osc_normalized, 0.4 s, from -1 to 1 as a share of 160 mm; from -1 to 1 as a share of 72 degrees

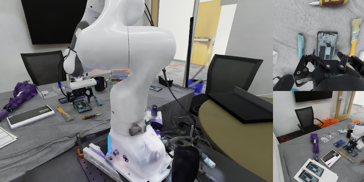R 508 0 10, -2 0 -100, 4 100 0, 88. Camera -315 224 433, 72 -58 -38, -63 -78 0

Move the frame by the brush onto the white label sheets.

[-0.001, 0.002, -0.004, 0.000, 0.000, 0.000, -0.99]
